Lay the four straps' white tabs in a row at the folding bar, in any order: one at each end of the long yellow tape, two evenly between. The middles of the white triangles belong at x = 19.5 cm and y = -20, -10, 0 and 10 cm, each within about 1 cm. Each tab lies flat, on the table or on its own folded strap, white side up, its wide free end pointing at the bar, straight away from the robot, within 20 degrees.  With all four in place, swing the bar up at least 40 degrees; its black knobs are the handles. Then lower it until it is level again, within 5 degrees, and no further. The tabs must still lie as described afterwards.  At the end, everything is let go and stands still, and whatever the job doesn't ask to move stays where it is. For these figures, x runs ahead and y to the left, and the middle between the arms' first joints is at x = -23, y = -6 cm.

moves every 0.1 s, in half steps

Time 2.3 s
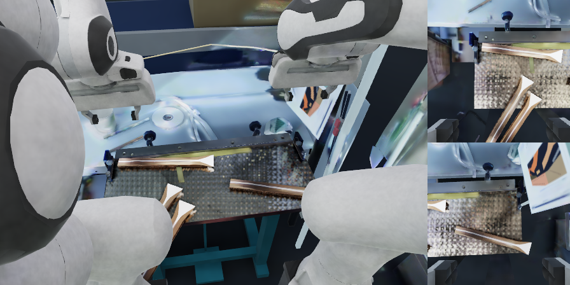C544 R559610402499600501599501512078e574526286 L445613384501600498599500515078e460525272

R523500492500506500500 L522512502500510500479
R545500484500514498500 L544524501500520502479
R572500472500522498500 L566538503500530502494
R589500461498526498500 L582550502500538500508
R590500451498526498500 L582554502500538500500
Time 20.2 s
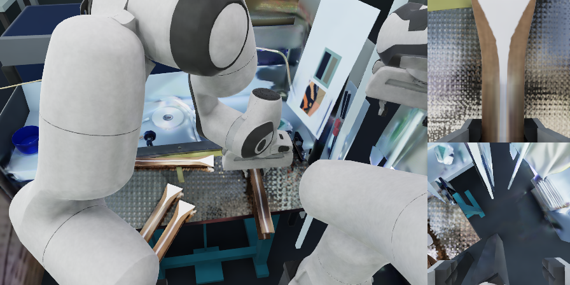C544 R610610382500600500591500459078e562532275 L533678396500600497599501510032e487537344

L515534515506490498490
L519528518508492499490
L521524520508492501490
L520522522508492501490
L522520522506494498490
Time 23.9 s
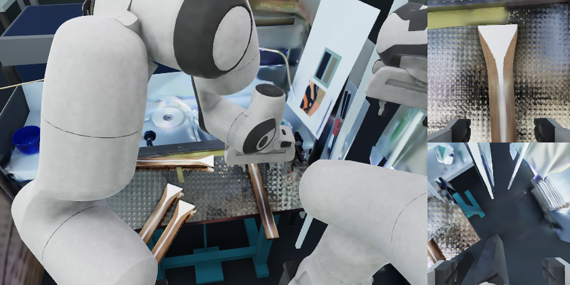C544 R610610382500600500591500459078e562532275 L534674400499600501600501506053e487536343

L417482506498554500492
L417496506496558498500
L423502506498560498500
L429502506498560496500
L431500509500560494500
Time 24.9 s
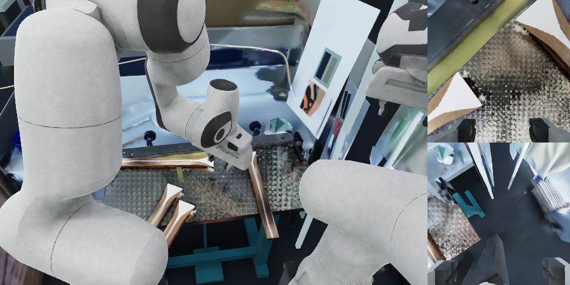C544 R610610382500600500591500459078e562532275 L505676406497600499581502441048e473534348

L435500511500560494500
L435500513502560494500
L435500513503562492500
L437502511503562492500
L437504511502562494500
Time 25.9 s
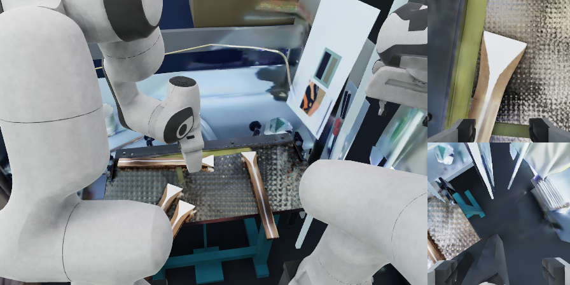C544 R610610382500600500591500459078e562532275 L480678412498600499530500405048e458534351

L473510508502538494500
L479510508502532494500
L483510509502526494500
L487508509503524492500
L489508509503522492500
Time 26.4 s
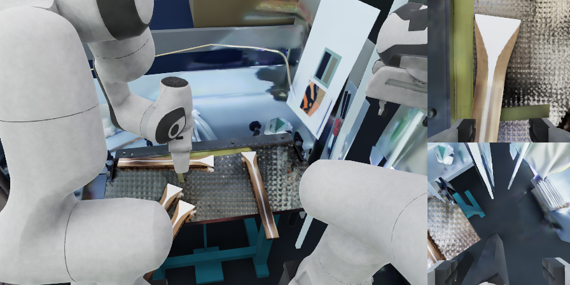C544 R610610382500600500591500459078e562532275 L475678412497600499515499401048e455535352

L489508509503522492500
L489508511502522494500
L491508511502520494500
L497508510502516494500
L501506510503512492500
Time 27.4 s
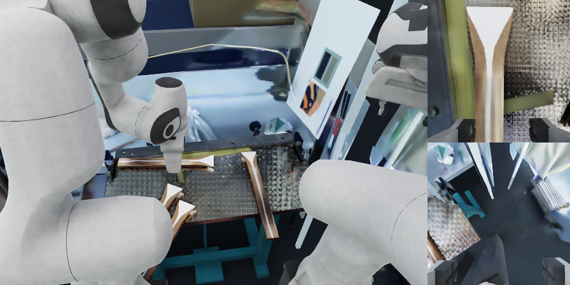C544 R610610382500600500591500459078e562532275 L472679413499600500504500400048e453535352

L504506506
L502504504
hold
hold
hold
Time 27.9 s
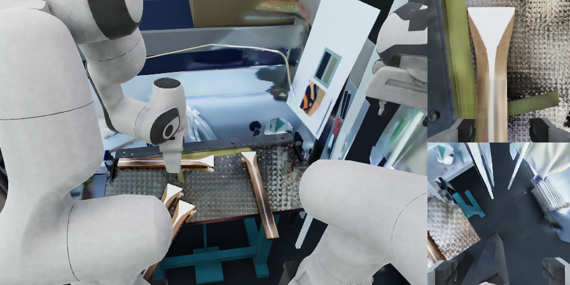C544 R610610382500600500591500459078e562532275 L472680414500600500503500400048e451536354

hold
hold
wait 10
L498498498
L496498500
L498502502500500502496
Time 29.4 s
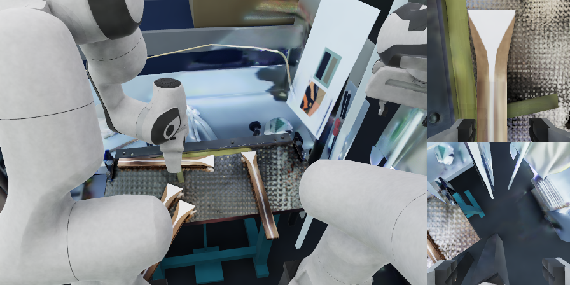C544 R610610382500600500591500459078e562532275 L473680414501600500503500400047e452536354

L502506506
L503508510
L505512514
L505514514
L503514512
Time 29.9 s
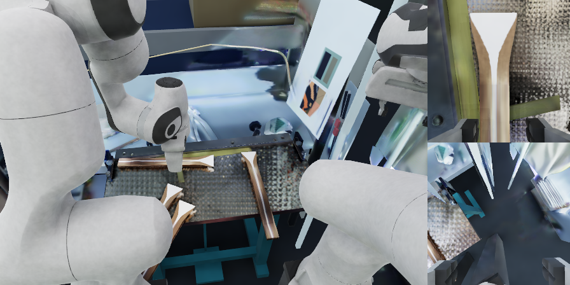C544 R610610382500600500591500459078e562532275 L474680415500600500502500400042e452536354

L501516510
L499516508
L499516508
L500514506
L500514506
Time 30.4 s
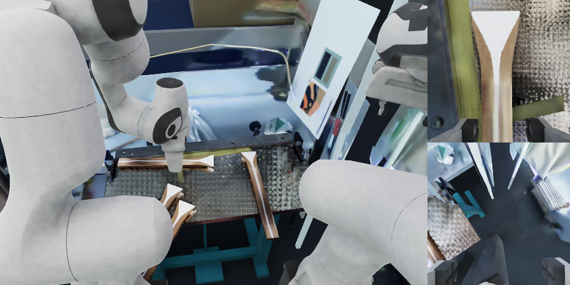C544 R610610382500600500591500459078e562532275 L474680415500600500502500400042e453537355

L500510504
L500506502
L500500502
hold
L500496500
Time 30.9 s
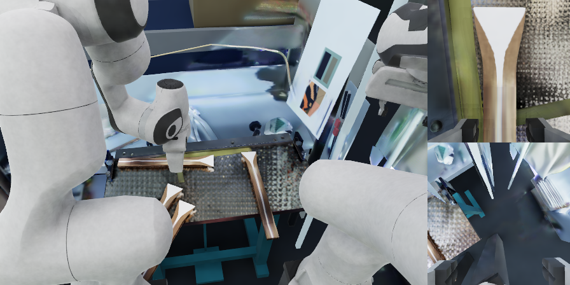C544 R610610382500600500591500459078e562532275 L474682416500600499503499400042e452538356

L500496498
L498496498
L498496498
L498496498
L498496498
L498496498
L498496498
L498496498
L498496498
L498496498
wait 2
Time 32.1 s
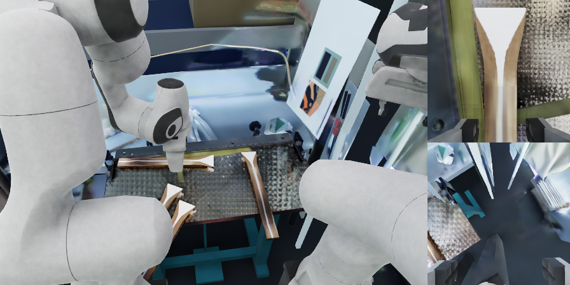C544 R610610382500600500591500459078e562532275 L474682416500600500503500400042e452538356

hold
hold
hold
L500504498
L500508500
L500514502
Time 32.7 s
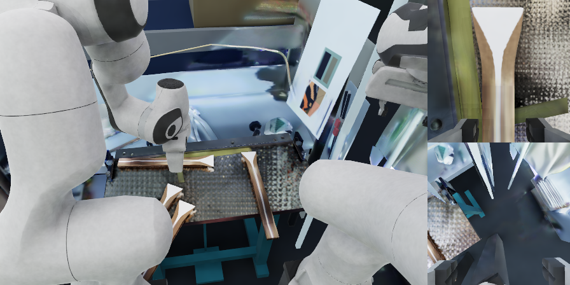C544 R610610382500600500591500459078e562532275 L474682416500600499503499400042e453538356

L500520502
L502526502
L504526504
L508530505
L509532507
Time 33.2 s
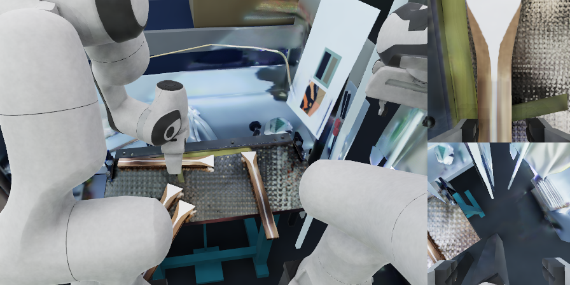C544 R610610382500600500591500459078e562532275 L472683415499600499503499400042e452538356

L511530509
L511530511
L511526513
L509524515
L509524513
L509524513
L509524513
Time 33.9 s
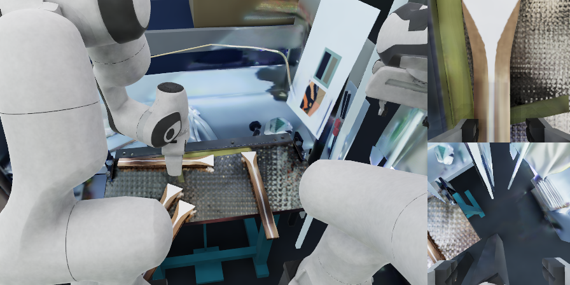C544 R610610382500600500591500459078e562532275 L472684414498600499503499400042e453539357

L509524513
L509522513
L509520511
L508520505
L508518501
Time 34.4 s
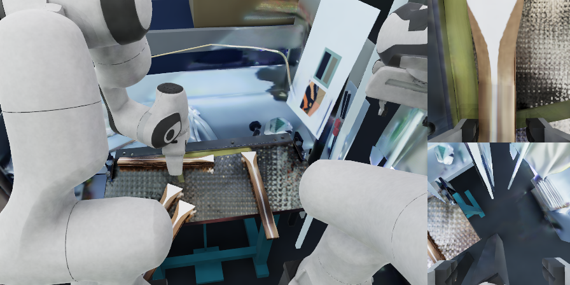C544 R610610382500600500591500459078e562532275 L473685416499600501503501400042e453540358

L506516498
L506516498
L506516498
L502506498
L500496498
L498490498
L498484498
L496482500
L494480504
L496480502
L496482502
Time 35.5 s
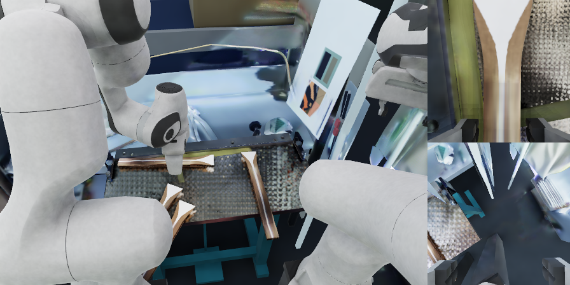C544 R610610382500600500591500459078e562532275 L472685417500600501504501400042e452540358

L498482500
L498482498
L498482498
L498482498
L496484498
L496484498
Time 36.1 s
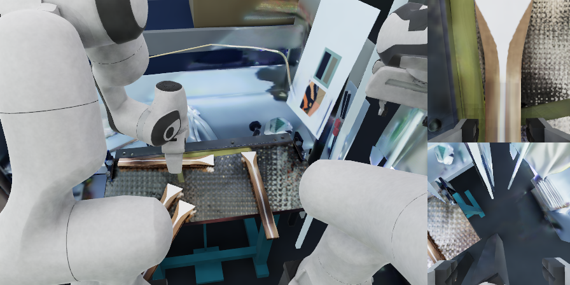C544 R610610382500600500591500459078e562532275 L472684417500600500504500400042e452540358

L496488498
L498492496
L500498494
L501500492
L501502492
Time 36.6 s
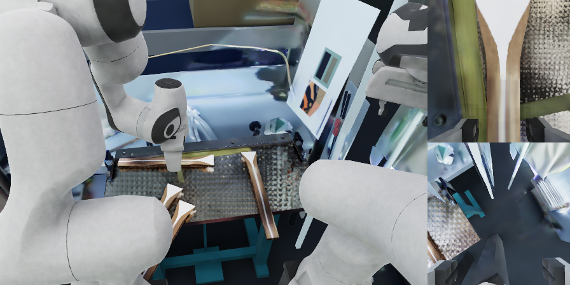C544 R610610382500600500591500459078e562532275 L472682417500600499503499400042e452539357

L500502496
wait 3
L500504502
L500510502
L500514502
L500520502
L500524502
L500528504
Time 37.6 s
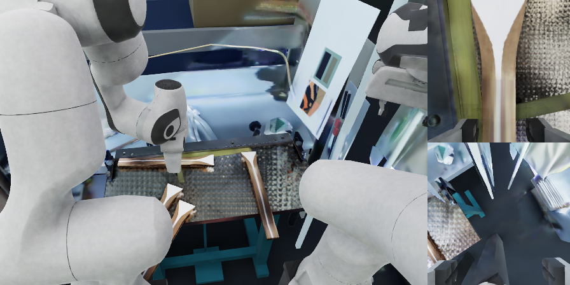C544 R610610382500600500591500459078e562532275 L472683416500600499503499400042e452539357

L502530504
L502532506
L504528506
L501524508
L501522508
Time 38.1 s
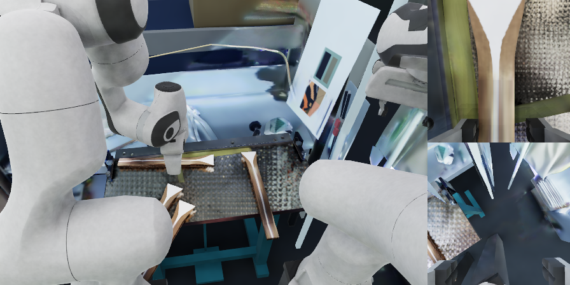C544 R610610382500600500591500459078e562532275 L472684416500600499503499400042e452540358

L501522508
L501522508
L501522508
L501522508
L502520506
L502516506
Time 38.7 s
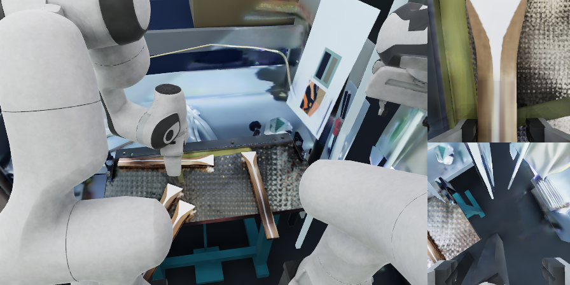C544 R610610382500600500591500459078e562532275 L472686416500600499503499400042e452541359

L501508508
L501500508
L502498506
hold
hold
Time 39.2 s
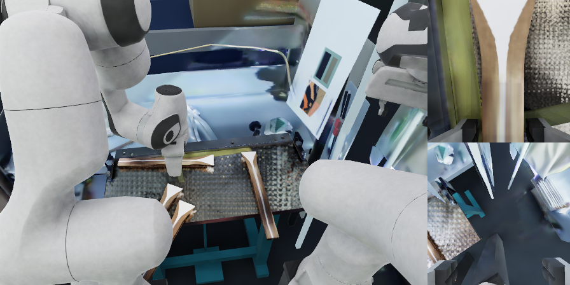C544 R610610382500600500591500459078e563532275 L472687417500600500503500400042e452542360

hold
hold
L500498498500500500491
L500498498500500500491
L500498498500500500484
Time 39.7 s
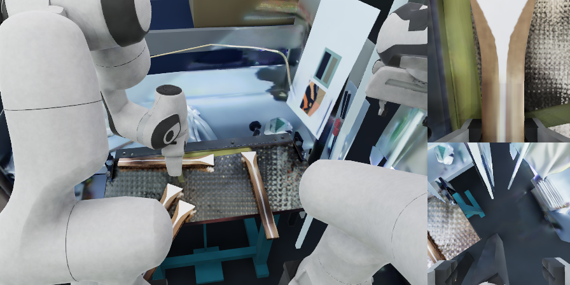C544 R610610382500600500591500459078e563532275 L472687417500600500503500400032e452542360

L500498498500500500488
L500498498500500500491
L500498498500500500491
hold
hold
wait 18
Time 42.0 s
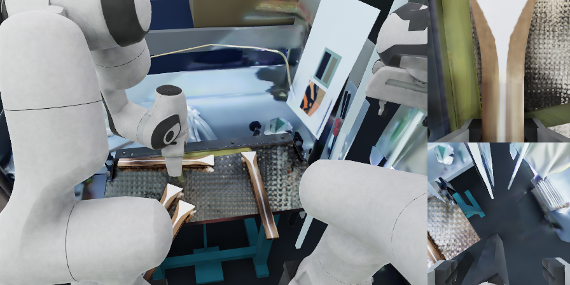C544 R610610382500600500591500459078e563532275 L472687417500600500503500400032e452542360

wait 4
L500486502
L500474502
L500444502
L498416500
L505400492498488500490
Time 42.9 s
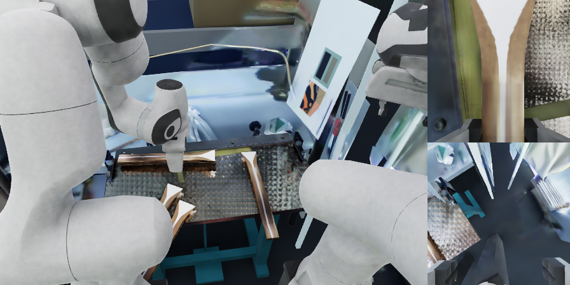C544 R610610382500600500591500459078e563532275 L473681417500600501505501400032e452538356

L509394485498480500490
L520424475498468500490
L529454468496458500490
L535480465496450500490
L541496465496448500490
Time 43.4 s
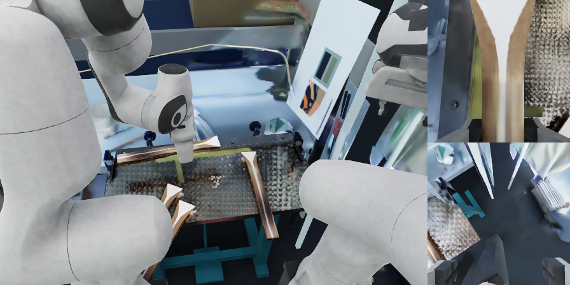C544 R610610382500600500591500459078e563532275 L478669414500600502527502404032e455530345

L543500469496446500490
L540500473498446500490
L538498477498444500490
L538496479500444498490
L538496481500444498490
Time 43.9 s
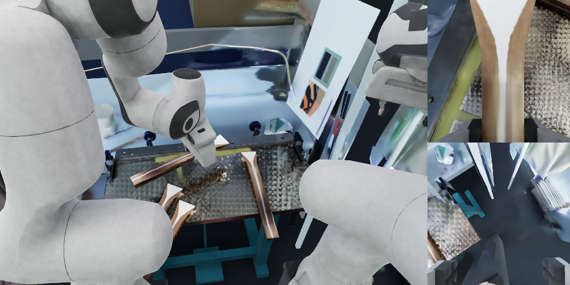C544 R610610382500600500591500459078e563532275 L486670408500600500558500418032e460529343

L538496481500444498490
L538496481500444498490
L538496479502444498490
L538496479502444498490
L538496479502444498490
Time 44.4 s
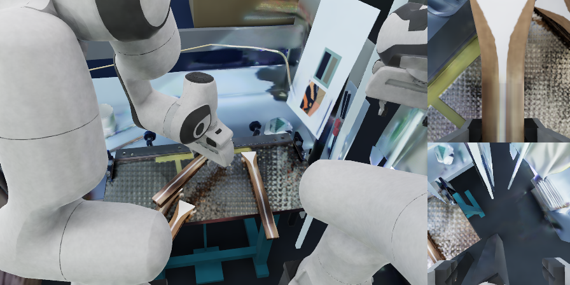C544 R610610382500600500591500459078e563532275 L494670403500600500582500443032e464529341

L540496479500444498490
L540498481500444498490
L540498481500444498490
L540498481502444500490
L540498481502444500490
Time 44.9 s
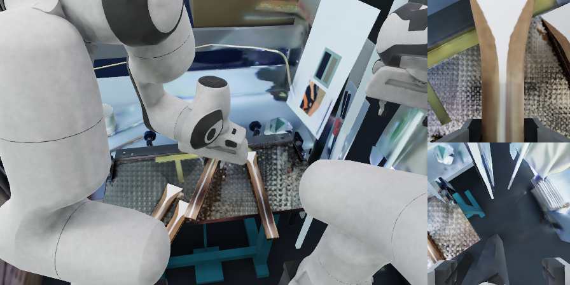C544 R610610382500600500591500459078e563532275 L502670399499600500597501475032e468528339

L540498479502444498490
L540504479500444498490
L538510481500444498490
L529534486500456498490
L521552494500470498490
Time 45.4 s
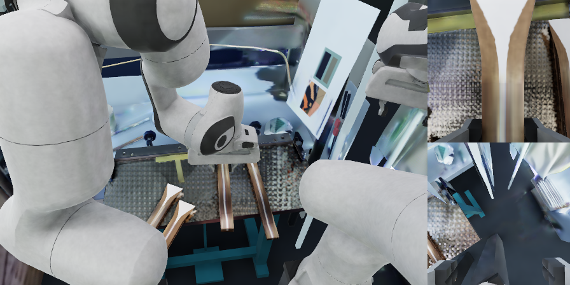C544 R610610382500600500591500459078e563532275 L509670394499600500600501506032e472528338

L512566499500480498490
L506564504500488498490
L503560508500492500490
L505552512
L507546517
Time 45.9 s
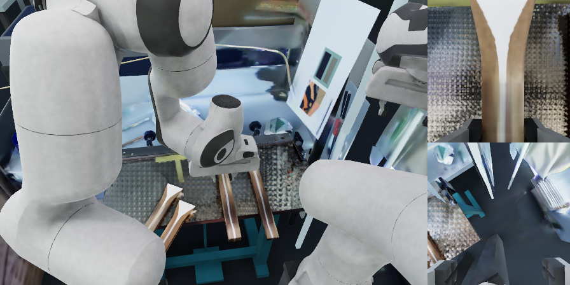C544 R610610382500600500591500459078e563532275 L509678392500600500599500514032e476532343

L509542519
L507538519
L507538519
L505538518
L507536517
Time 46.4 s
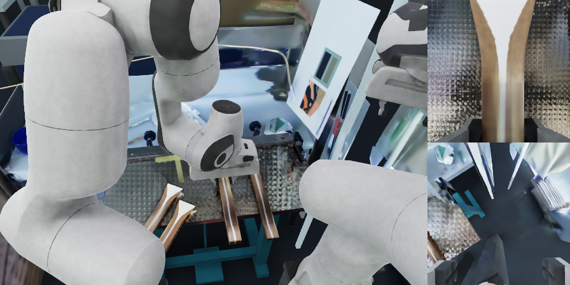C544 R610610382500600500591500459078e563532275 L510682392500600500599500514032e478535346

L507532517
L507526517
L505520516
L505518516
L505516516
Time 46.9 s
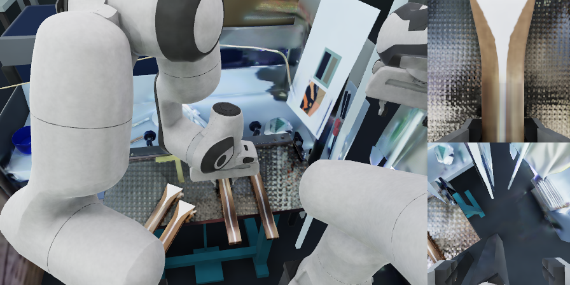C544 R610610382500600500591500459078e563532275 L510684393499600500599500514032e479536348

L505516512
L503512508
L502508504
hold
hold
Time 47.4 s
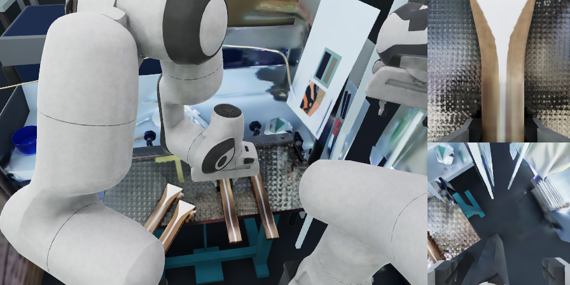C544 R610610382500600500591500459078e563532275 L510686394499600500599501514032e481538350

hold
L500496500
L500496498
L500496498
L500496498
L498496498
L498496498
L498496498
L498496498
L498496498
L498496498
L498496498
L498496498
L498498498
L498498496
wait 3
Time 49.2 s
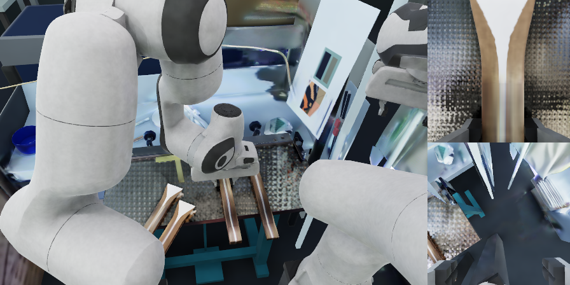C544 R610610382500600500591500459078e562532274 L510686394499600501599500514032e480538350

R474514494500500500475 L500500500498500500527
R447526488500500500475 L500500500498500500527
R443528487500500500490 L500500500498500500520
R430536500502500500510
R425540514 L500498500
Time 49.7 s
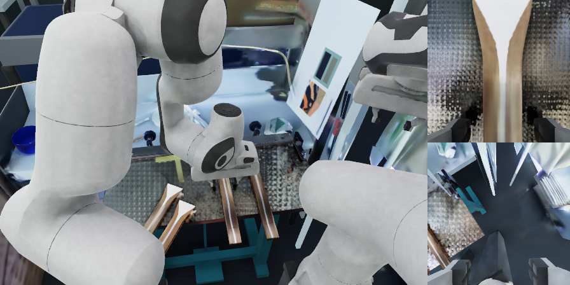C544 R603614382499600498592500461052e562533273 L510686394500600501599500514056e480538349

R420546526 L500496500
R419548538 L500488500
R420550546 L500482500
R422550552 L500476498
R442540544 L500480498
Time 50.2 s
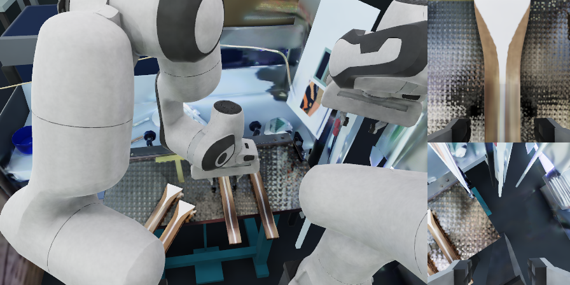C544 R588622388499600500592501461051e566531276 L510684395499600501599501514056e479536348

R439540539 L498466496
R433538537 L498452496
R421540538 L496440496
R435534531 L496446496
R432536525 L473452490
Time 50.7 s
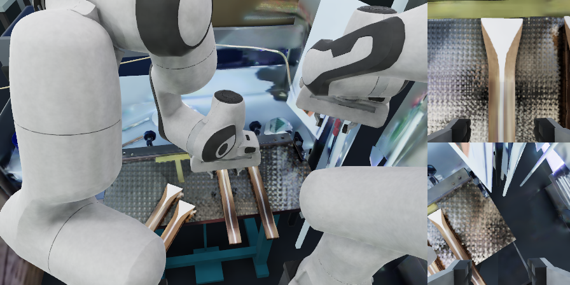C544 R576627393500600500592500461051e569526284 L510676395499600501599501515056e475532343

R426536522 L449458482
R414538521 L427462478
R430532517 L437470481
R427534510 L431474479
R423534508 L427478478
